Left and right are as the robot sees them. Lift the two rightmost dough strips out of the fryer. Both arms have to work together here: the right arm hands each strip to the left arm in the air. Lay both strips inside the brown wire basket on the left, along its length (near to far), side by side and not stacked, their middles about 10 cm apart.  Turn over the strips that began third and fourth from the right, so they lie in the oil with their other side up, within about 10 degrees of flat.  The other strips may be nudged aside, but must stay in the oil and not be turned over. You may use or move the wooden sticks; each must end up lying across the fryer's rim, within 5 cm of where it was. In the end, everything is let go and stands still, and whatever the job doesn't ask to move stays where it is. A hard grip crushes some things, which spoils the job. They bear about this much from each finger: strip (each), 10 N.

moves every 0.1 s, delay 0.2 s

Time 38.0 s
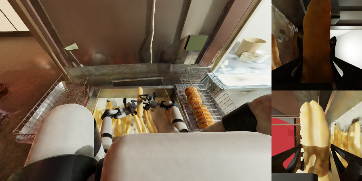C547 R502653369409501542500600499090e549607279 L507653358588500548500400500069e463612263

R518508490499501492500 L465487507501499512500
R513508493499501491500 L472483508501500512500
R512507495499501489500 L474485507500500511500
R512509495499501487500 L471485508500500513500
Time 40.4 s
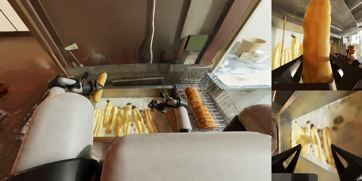C547 R530668359450576542583555500090e552614261 L431625370545571554584446500069e427590268

R519517491500500486500 L467499487498501514500
R518517491500500487500 L468502486498501513500
R519518489499501486500 L467501485499501513500
R519518489499501486500 L465498485499500514500
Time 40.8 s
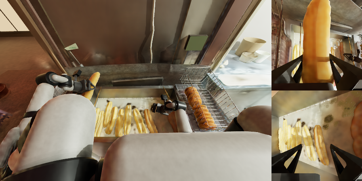C547 R535673356462582542591542500086e554614258 L419621367533577554592461500069e419583265

R517518488499500487500 L465499484499500514500
R519519488499500486495 L467501484499501513500e486483484
R520520487499501486495 L466502483498501514500e487483484
R519520488499501487500 L467501483498500513500
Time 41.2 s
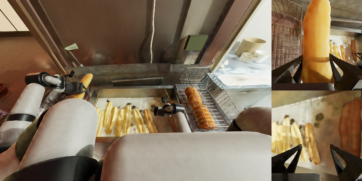C547 R543679353480588543597522500085e555615255 L404620362516583554598480500069e414577259

R519519488499500486500 L468500484498501513500
R518518488499500486500 L466502483498501514500
R518518488499500487500e489502493 L468502484498501513500
R517518488499500487500e486502493 L469502484498501513500
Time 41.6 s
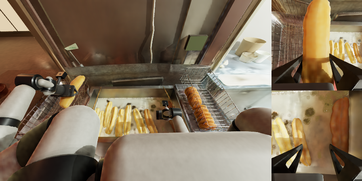C547 R550686350496591542600504500080e556615253 L390619356501585553600498501069e410572253

R510516490500501491500 L471502485498501512500
R512512492500501491500 L475502486499501511500
R511509494500501493500 L481503489499500508500
R507506496500501496500e487500498 L485504490498500507500
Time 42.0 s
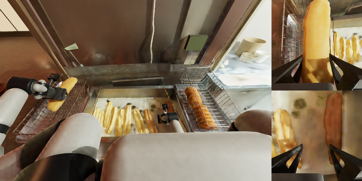C547 R556692346510590542599489501080e553615252 L379618351488584552599514500069e409570249

R504503497e485500498 L487503493498501506500
R499502497 L488500494499501505500
R501501498 L490501495499500504500
R503500499 L490502494499500503500
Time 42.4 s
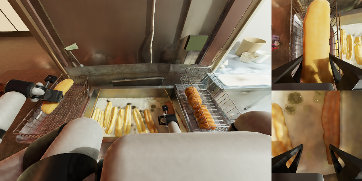C547 R558694345516590542598482501080e550615251 L372618348480583552597524499069e409570246

R503500499 L491502495499500503500
R502500499 L491502495499500504500
L491501495499500504500
L493501496
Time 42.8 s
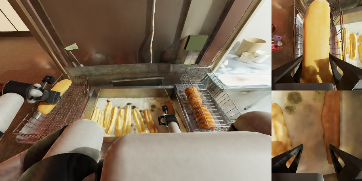C547 R558694344516590542598482501080e550615251 L369617347477582552596528499069e409569245

L496501498
L498502498
L498502498
L498502498
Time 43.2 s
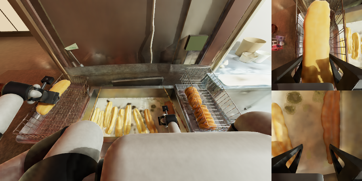C547 R558694344516589542598482500080e549615251 L367617346475582551595530499069e409569244

L498502498
hold
hold
hold
hold
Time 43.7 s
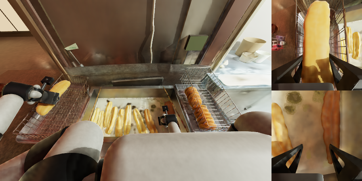C547 R558694344516589542598482500080e549615251 L367618345474582551595530499069e409569244

R505512502 L494513498500499502500
R510525502 L488525495500499504500
R514524498498500499500 L486536491499499505500
R515511501499500498500 L485536491500499505500
R517503506501500497500 L485536491500498505500
R513501506e497500505 L491521494500498503500
